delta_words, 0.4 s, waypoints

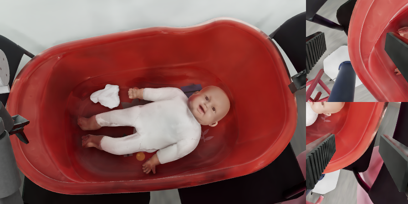R 346 735 380, -8 98 16, 92 1 39, 51. L -320 806 235, -2 100 -7, 50 7 86, 67. Camera 1104, 0 91 41, 100 0 0

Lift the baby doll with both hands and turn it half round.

R left 107 down 70 away 26 tipaway 11 ccw 24 tipleft 4 open 1 L right 92 down 38 away 35 tipaway 3 ccw 14 tipleft 3 open 1
